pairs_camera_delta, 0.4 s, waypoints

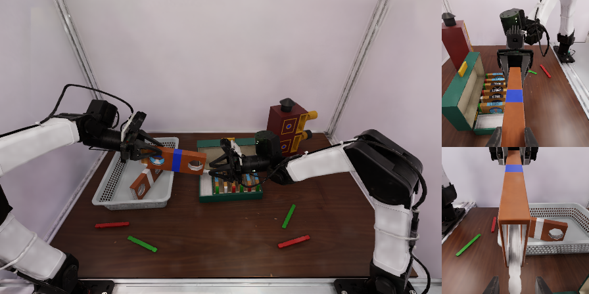R -25 70 673, -99 13 10, -1 -65 76, 31. L -184 6 614, 96 20 19, 2 64 -76, 21. Camera 659, 0 -77 -63

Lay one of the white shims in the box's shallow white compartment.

R: position x=-11 y=+7 z=+4 rotation rx=-0.7 ry=+0.3 rz=-0.4 grip=-1 | L: rotation rx=+0.0 ry=+0.0 rz=-0.1 grip=-21
